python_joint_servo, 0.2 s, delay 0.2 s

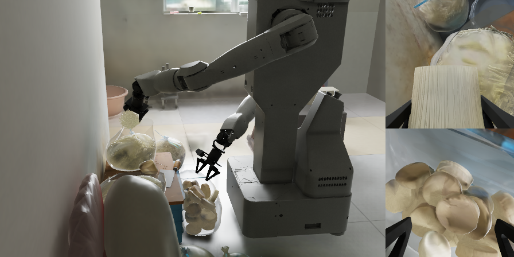R joints 11 -29 46 94 -30 -24 -21, 342 -49 -8, 56 27 -78, 44 -90 1, 89. L joints 66 2 -91 -54 1 19 47, 677 -228 245, 21 -38 -90, -85 39 -36, 65. Camera 552 1806 921, -8 -94 -34, -100 9 0
right.servo_j([0.194, -0.506, 0.800, 1.638, -0.526, -0.415, -0.372])
right.gripper.move(0.089)
left.servo_j([1.153, 0.030, -1.583, -0.937, 0.014, 0.326, 0.816])
left.gripper.move(0.065)

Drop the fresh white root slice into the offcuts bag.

right.servo_j([0.235, -0.585, 0.755, 1.800, -0.567, -0.489, -0.393])
right.gripper.move(0.090)
left.servo_j([1.109, 0.007, -1.576, -0.887, -0.022, 0.291, 0.798])
left.gripper.move(0.041)
